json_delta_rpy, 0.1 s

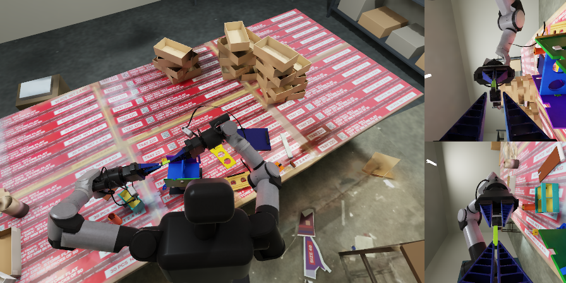R 338 129 280, -35 93 -12, 10 -9 -99, 6. L 318 191 271, 11 -99 11, 14 -9 -99, 26. Camera -200 -37 1220, 55 -1 -83, -6 -100 -3

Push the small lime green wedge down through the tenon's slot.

{"right": {"grip": 0.00}, "left": {"position": {"x": 0.1, "y": -1.4, "z": 0.0}}}
